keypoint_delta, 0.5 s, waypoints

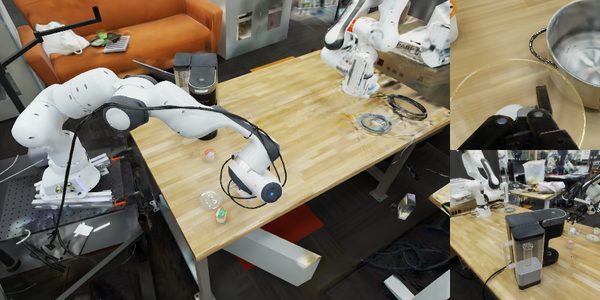R 84 936 811, -15 58 80, 98 0 18, 40. Camera 1029, -1 72 70, 100 1 0

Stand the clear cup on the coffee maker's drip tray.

R500500500538501507460501493
